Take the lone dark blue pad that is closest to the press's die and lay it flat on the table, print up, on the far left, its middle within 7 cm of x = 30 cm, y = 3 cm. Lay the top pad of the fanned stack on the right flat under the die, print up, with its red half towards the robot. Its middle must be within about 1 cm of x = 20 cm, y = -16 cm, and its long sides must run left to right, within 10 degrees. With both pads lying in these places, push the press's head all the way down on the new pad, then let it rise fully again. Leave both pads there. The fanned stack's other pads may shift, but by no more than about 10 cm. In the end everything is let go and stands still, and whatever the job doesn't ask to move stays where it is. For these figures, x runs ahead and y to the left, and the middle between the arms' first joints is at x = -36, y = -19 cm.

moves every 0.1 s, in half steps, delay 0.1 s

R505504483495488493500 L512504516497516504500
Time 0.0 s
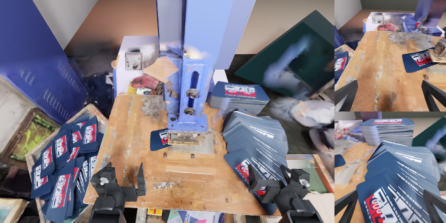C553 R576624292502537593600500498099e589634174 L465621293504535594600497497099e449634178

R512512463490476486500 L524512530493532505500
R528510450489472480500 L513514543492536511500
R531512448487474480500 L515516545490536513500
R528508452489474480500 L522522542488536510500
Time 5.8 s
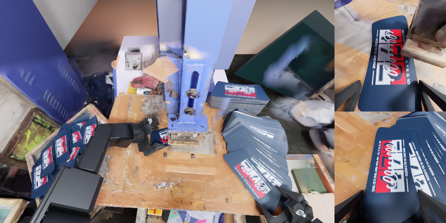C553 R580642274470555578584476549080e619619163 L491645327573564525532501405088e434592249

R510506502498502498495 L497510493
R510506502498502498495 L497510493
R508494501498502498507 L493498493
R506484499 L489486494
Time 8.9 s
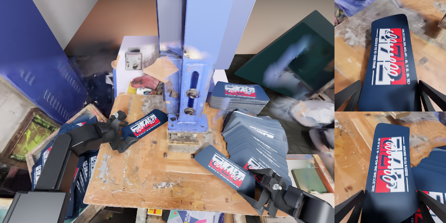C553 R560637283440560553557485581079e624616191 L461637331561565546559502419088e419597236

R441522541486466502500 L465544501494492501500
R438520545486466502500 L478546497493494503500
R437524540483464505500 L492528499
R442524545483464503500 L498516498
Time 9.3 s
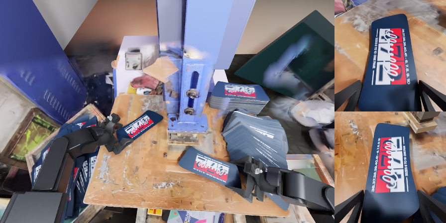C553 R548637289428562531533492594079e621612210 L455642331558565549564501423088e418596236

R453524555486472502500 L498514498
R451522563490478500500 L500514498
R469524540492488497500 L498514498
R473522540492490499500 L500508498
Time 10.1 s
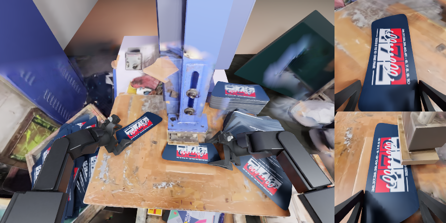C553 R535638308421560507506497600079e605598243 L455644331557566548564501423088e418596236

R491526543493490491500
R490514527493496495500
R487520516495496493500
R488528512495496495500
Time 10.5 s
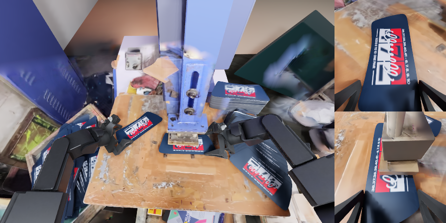C553 R533639316421561501500497600079e597584255 L455644331557566548564501423088e418596236

R484526512495498495500
R483512516497498493500
R488514510497498493500e462468524
R489518506497500493500
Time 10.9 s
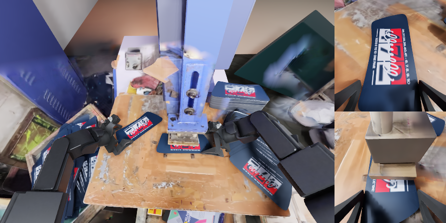C553 R530641319421561499498499600079e591580259 L455644331557566548564501423088e418596236

R489518502497500495500
R488514502
R489514502499500494500
R493510503
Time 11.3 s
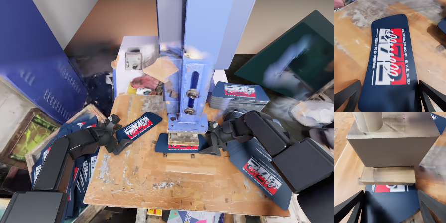C553 R528643320421561499498500600079e587577262 L455644331557566548564501423088e418596236

R496506499e485490508
R498508498
R506510499499496492500
R502504500
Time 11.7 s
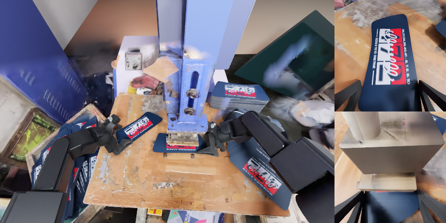C553 R526643319421561499498500600079e585576262 L455644331557566548564501423088e418596236

R504504503499500494500e494500501
R494500499
R490500498
R494504497
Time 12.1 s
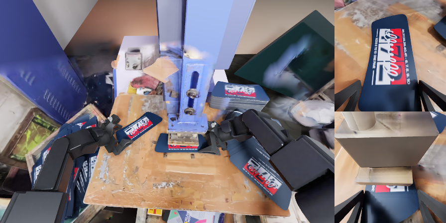C553 R527643320422563499498499600079e585575263 L455644331557566548564501423088e418596236

R503508496
R506506499
R504504499
hold
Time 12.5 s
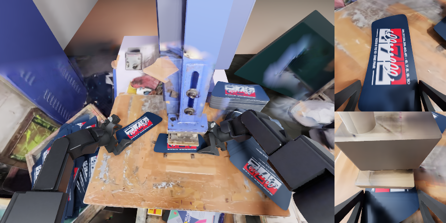C553 R527644320422563499498500600079e584575263 L455644331557566548564501423088e418596236

hold
R498496502
hold
hold
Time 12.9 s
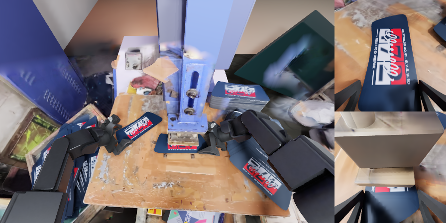C553 R527644320422563498498500600079e584575263 L455644331557566548564501423088e418596236

hold
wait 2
R500500500500500500521 L500500500500500500514
R500500500500500500521 L500500500500500500512
R500500500500500500514 L500500500500500500509
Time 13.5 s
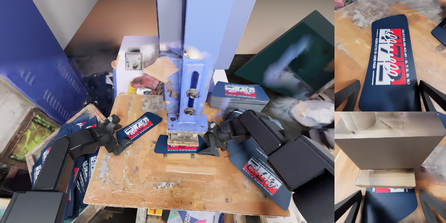C553 R527644320422563498498500600092e584575263 L455644331557566548564501423095e418596236

hold
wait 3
R526480500 L495466491
R553460498 L490434484
R555434499505512505491 L521412471509498495485
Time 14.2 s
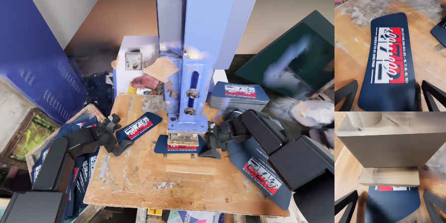C553 R529643319423564497497502600099e587577261 L455642330557568547564499423099e418597235

R550432494505524505491 L538418453509492495485
R521428473506528513480 L569430436511492496475
R507430469506532511486 L583424438513494496484
R499420465513528508479e562564417 L599412441513496492475
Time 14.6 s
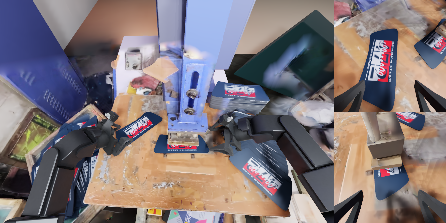C553 R537632318424564512518503598078e605590248 L460629323552567553572499430071e418606224

R506412464513528506487e558540428 L601410441514496490485
R514416464512528502479 L595414438514496490476
R504414460509528506487 L591420438511494492485
R496422459507530505479 L592416446511494494474
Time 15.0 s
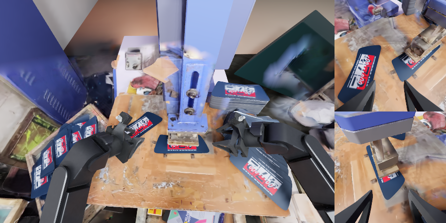C553 R539618314428561533542501591050e613601234 L476614314550562560577500436039e425615219

R498420463509530506486 L593412452509498493484
R490416464511528506478 L591410466509502495474
R479410466510528504486 L590406482509504497484e537484557
R462424472507518505476 L562426492509506495495e509476548
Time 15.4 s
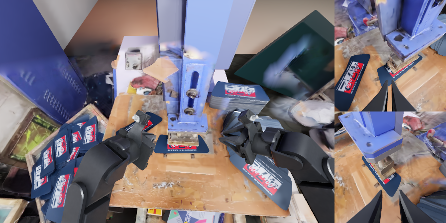C553 R541606309439560551564501576020e613608227 L491600307549560563580499440003e435619221

R453438478509506506484 L526462492508506499500
R471462489506506503500 L504500490
R481470493504506501500 L497504491e474490498
R483474491502504500500 L497504491e466484499
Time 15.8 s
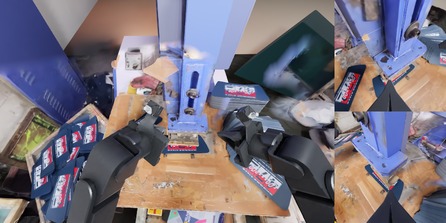C553 R535598306442558558571501570000e607611228 L497592308551557565579499439000e437616227

R481474491504502501500 L496506489
R483474493506502501500e502488514 L499496494
R481476493504502501500e506484515 L503496496
R483478491 L504498499e472480508
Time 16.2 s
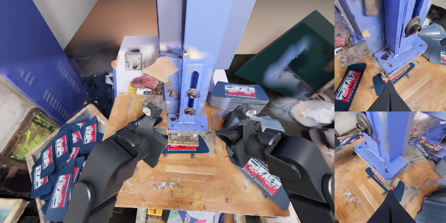C553 R532595306444558560574502567000e605611230 L496593307550557564579500438000e433614227

R491478494504502499500 Le467478507
R495486495 L492502499501500506500
R493488493e507492505 L498494502
R493490493 L502494502
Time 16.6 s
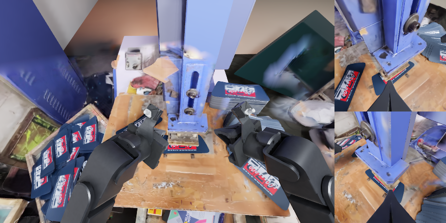C553 R531594306446558561576501566000e605610231 L497594306551558564578500438000e430613227

R495490493 L502496502
R499492494
R499492494
R501494496
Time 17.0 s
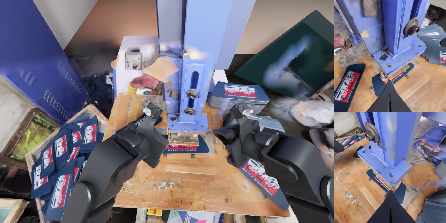C553 R530593305446558561575500566000e605609232 L497593306551557565579500438000e430612228

R502496498
hold
hold
hold
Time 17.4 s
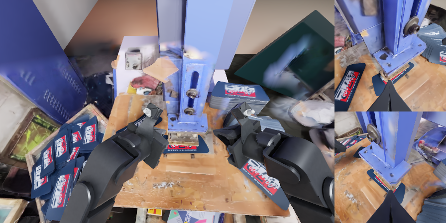C553 R530592305446557561575500567000e605609232 L497593306550557564579500438000e430612228

hold
R480502523 L521500522
R460502544 L542500543
R464506545 L536504542
R468526533 L536528530e521494522
R477546531 L528546527e513500510
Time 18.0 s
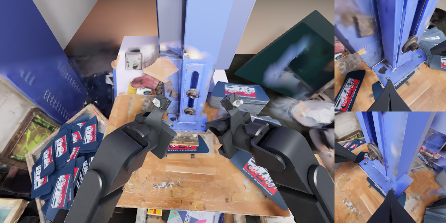C553 R525591311445555562574499567000e601607236 L502591312552555566578501438000e432610233

R484562522494502499500 L517562519493500503500
R491570509494500499500 L504564513
R500572502494500499500 L504568503
R502572500490502496500 L501574496491498503500
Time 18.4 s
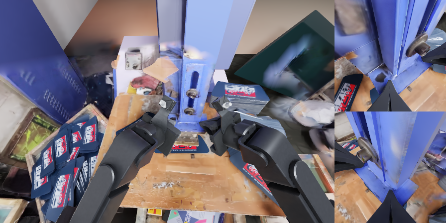C553 R522596314443552564574498568000e600608236 L504596315552553567578502438000e433610233

R502576500489502494500 L501582494487498504500
R504572501489502494500 L501578494485498504500
R506574499487504494500 L501580494485500504500
R506572499487504494500 L503578494487500504500
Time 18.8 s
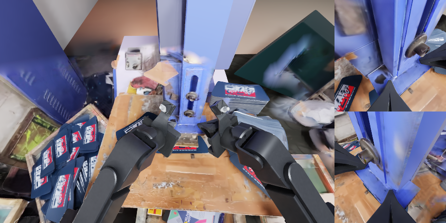C553 R521599314443551564574498568000e600609235 L505599316553551568578502438000e433611231

R506572499486502496500 L499578494485498506500
R504574499487502494500 L499580494485498506500
R507574497487504494500 L499580494485498506500
R507576497487504494500 L499580494485498506500
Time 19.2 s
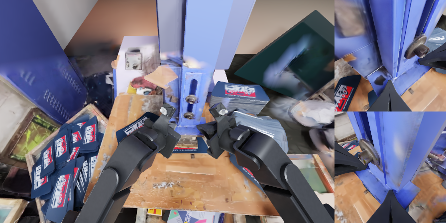C553 R521601314443551564574498568000e600610234 L505601316553551568578502437000e433612230

R507574497487502494500 L499578494485498506500
R507568497487502494500 L497572491485498506500
R509562497487502494500 L497568491485498506500
R509558497487502494500 L497564491487498506500
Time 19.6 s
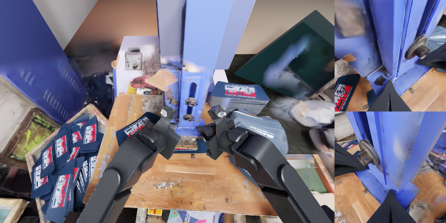C553 R521604315443551564574498568000e600611233 L505604316553551568578502438000e433612230

R509558497487502494500 L497564491487498506500
R509558497487504494500 L497562491485498504500
R509556497489504494500 L497562491485498504500
R507554495489502494500 L497558491487498504500
